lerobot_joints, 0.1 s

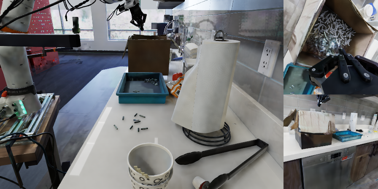R joints 22 22 4 -79 -3 127 103, 718 322 321, 38 17 -91, 89 18 41, 5. Camera 383 -968 380, 23 89 -39, 97 -25 0
{"j1.pos": 21.5, "j2.pos": 22.5, "j3.pos": 3.6, "j4.pos": -79.0, "j5.pos": -2.9, "j6.pos": 127.3, "j7.pos": 102.9, "grip.pos": 6}

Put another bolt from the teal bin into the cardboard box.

{"j1.pos": 21.4, "j2.pos": 22.2, "j3.pos": 3.8, "j4.pos": -79.6, "j5.pos": -2.9, "j6.pos": 127.5, "j7.pos": 102.8, "grip.pos": 0}
